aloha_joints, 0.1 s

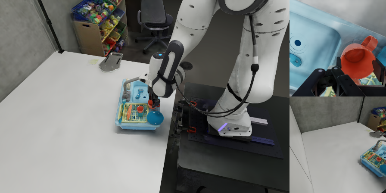R joints -5 17 0 -157 20 176 -56, 389 -55 141, 6 2 -100, -52 85 -1, 55. Camera 300 543 908, 14 -63 -76, -98 -22 0
[-0.085, 0.289, 0.002, -2.742, 0.353, 3.080, -0.975, 0.63]

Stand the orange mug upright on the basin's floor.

[0.035, 0.147, -0.144, -2.792, 0.230, 2.934, -0.883, 0.18]
